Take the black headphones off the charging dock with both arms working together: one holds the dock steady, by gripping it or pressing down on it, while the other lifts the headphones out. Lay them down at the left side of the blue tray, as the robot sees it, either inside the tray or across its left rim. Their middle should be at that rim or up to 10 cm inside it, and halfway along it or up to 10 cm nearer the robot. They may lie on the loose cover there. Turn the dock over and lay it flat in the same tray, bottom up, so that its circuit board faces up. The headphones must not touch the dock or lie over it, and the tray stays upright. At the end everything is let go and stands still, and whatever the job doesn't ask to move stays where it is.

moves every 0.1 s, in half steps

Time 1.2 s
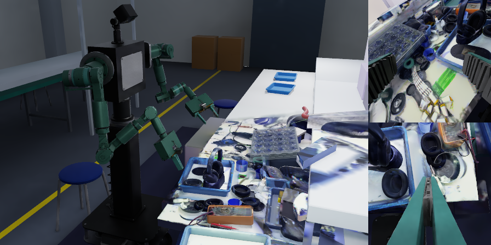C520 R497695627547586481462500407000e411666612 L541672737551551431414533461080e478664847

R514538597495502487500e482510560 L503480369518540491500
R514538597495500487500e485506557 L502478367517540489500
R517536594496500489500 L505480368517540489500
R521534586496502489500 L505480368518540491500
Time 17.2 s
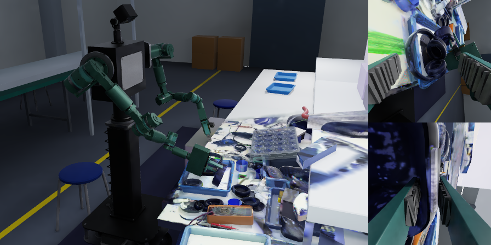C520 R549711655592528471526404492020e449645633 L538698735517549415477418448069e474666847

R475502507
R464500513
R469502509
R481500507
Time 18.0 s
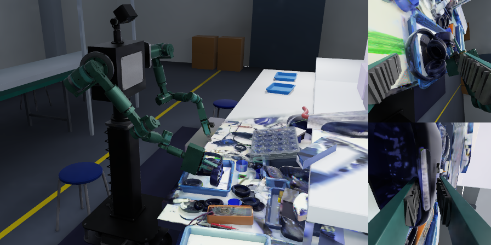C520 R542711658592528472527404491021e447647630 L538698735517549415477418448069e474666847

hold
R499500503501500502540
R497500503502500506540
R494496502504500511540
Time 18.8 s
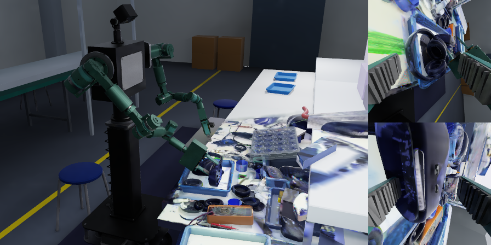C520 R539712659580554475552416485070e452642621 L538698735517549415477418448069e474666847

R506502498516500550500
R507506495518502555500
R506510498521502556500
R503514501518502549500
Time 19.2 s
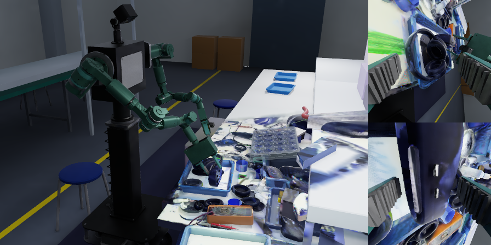C520 R541715658552584483580445476070e460632618 L538698735517549415477418448069e474666847

R499516503516502543500e524468532
R501510502512500532500
R501502508507500519500
R500500504503500509500
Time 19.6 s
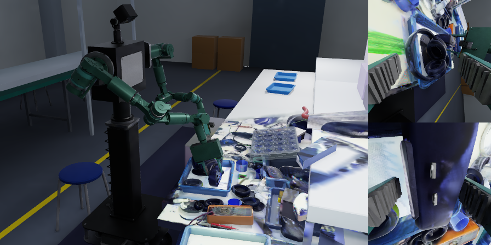C520 R540717658533594489589465472070e464627622 L538698735517549415477418448069e474666847

R501498504
hold
hold
hold
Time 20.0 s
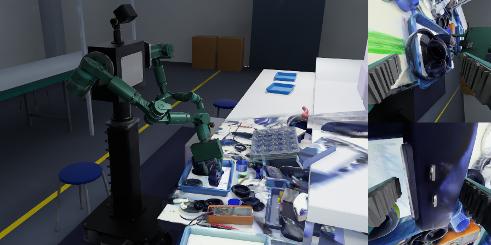C520 R540717658533594489590466472070e464626623 L538698735517549415477418448069e474666847

R501498502499500498460
R500498500499500498460
R500500500500500500460
R500500500500500500460
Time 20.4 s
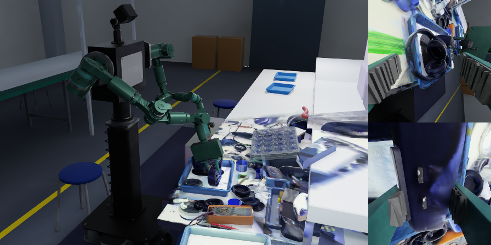C520 R541717658533594489589465472034e464626623 L538698735517549415477418448069e474666847

R500500500500500500462
R500500500500500500470
R500500500500500500470
R500500500500500500470
R500496500499500498490
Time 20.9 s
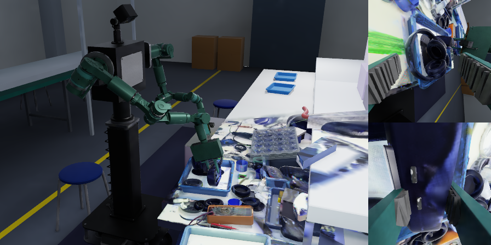C520 R541716659533594489589465472031e464627622 L538698735517549415477418448069e474666847

R498492501499500496490
R497488499496500484490
R500486496493500475490
R501494491488500466490
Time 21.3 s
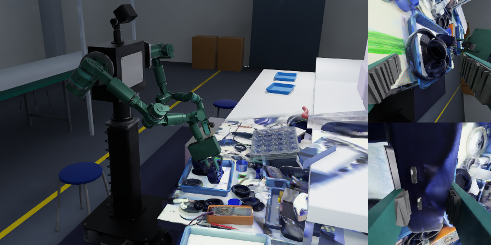C520 R541713658547587486583451473031e462630618 L538698735517549415477418448069e474666847

R504502488483500455490
R504512488485498452490
R503520490485498454490
R502524493486498462490
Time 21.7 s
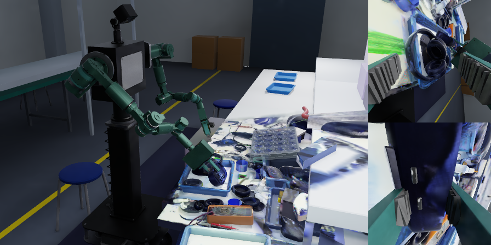C520 R542716655573564477561423480031e455639617 L538698735517549415477418448069e474666847

R501524497490498472490
R499518498494500485490
R497512499
R499506503
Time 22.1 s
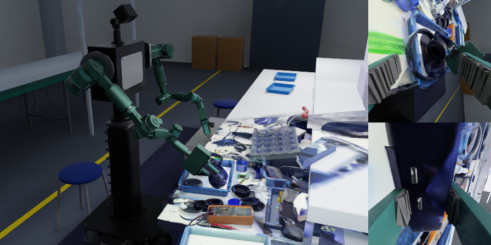C520 R543719655580555475553417484031e451643621 L538698735517549415477418448069e474666847

hold
hold
hold
R500500500500500500540
R500500500500500500540
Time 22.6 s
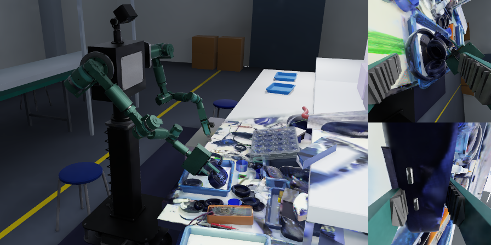C520 R542719655579555475553417483041e451643621 L538698735517549415477418448069e474666847

R500500500500500500540
R500500500500500500533
R499500498500500500521
R500500500500500500510
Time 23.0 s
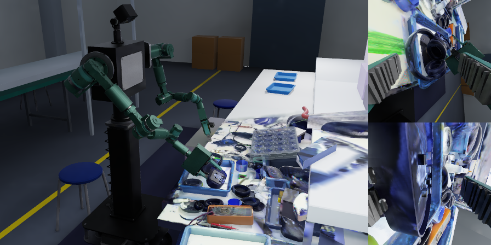C520 R542719655579555475553417483079e451643621 L538698735517549415477418448069e474666847

hold
hold
hold
R496500501
R492500503501500504500
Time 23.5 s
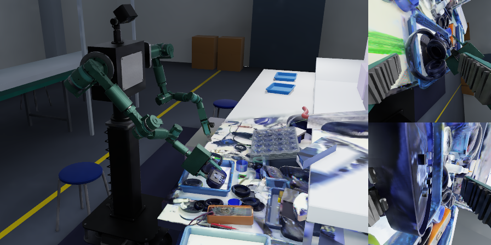C520 R542719656579556475554417483079e451643621 L538698735517549415477418448069e474666847

R482502504504500511500
R477502506504500516500
R471494508506500521500
R467486510509500524500
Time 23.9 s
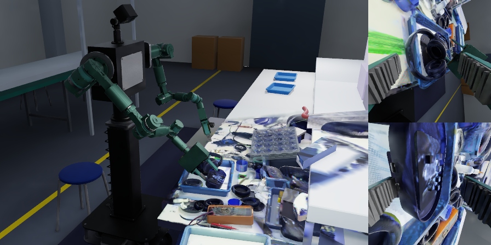C520 R535719658570568478565426480079e452641617 L538698735517549415477418448069e474666847

R464464511508500521500
R461444510505500519500
R462432507502500512500
R463426509502502506500
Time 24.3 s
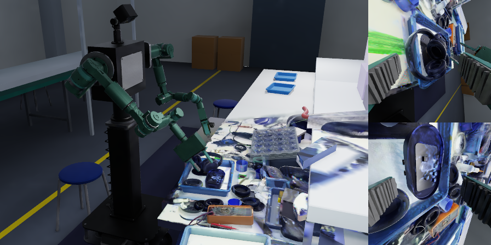C520 R527707660562576480573435478079e456637611 L538698735517549415477418448069e474666847

R472442510
R481464505
R491484503
Re495506498
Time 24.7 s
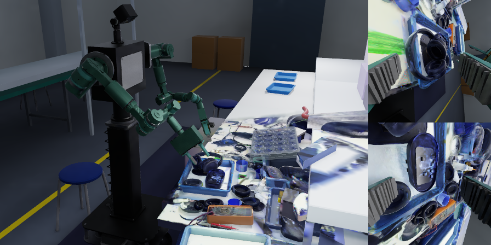C520 R524700661562576481573435477079e457635610 L538698735517549415477418448069e474666847

Re493508498
hold
hold
hold
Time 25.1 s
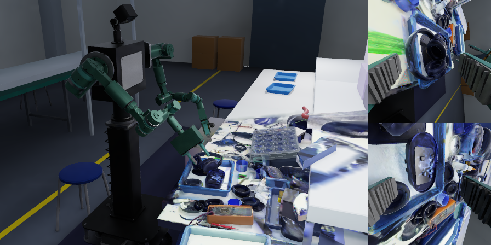C520 R524700661562576480573435477079e457636610 L538698735517549415477418448069e474666847

hold
hold
hold
hold
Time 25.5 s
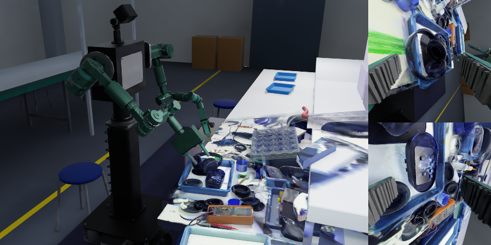C520 R524700661562576480573435477079e457636610 L538698735517549415477418448069e474666847

hold
hold
hold
hold
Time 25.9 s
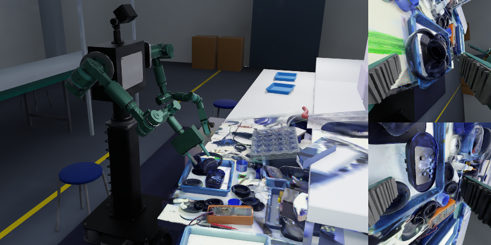C520 R524700661562576480573435477079e457636610 L538698735517549415477418448069e474666847

hold
hold
hold
hold
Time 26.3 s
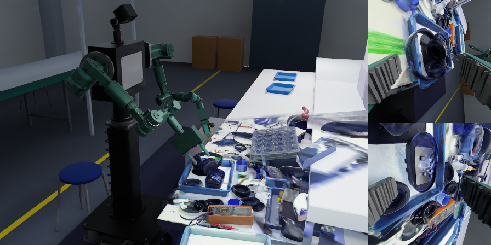C520 R524700661562576480573435477079e456636610 L538698735517549415477418448069e474666847

done
